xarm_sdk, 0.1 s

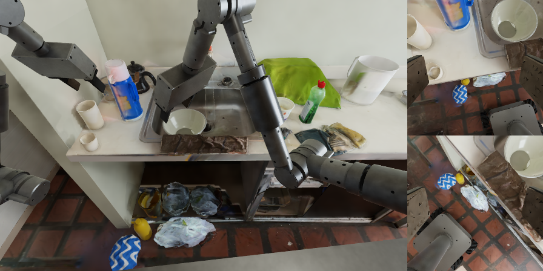R 535 34 314, 30 30 -91, 70 -71 0, 78. L 645 299 343, 47 -13 -87, -25 -97 0, 78. Base. Head -6 45. Camera 84 -7 657, 70 -6 -71, -10 -100 -1
right.set_servo_cartesian([535.0, 34.0, 314.2, -179.9, -25.1, 44.6])
right.set_gripper_position(850)
left.set_servo_cartesian([645.1, 299.1, 343.3, 179.9, -29.1, -14.6])
left.set_gripper_position(850)
base.move(0.0, 0.0, 0.0)
head.move(-5.9, 45.0)

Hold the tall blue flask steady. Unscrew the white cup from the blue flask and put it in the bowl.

right.set_servo_cartesian([534.8, 34.3, 314.1, -179.8, -25.1, 44.7])
left.set_servo_cartesian([645.1, 299.2, 343.4, 179.9, -29.1, -14.7])
base.move(9.9, -2.4, 0.2)
